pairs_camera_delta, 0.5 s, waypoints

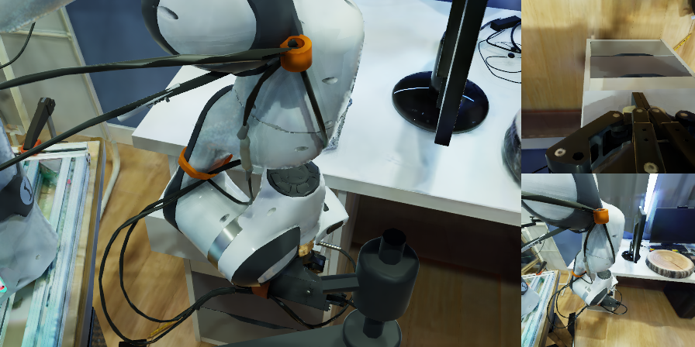R 45 173 1016, 2 50 87, -97 -21 14, 0. Camera 708, 0 -73 -68

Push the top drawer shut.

position x=+32 y=-63 z=+93 rotation rx=+12.5 ry=+1.7 rz=-0.7 grip=+1
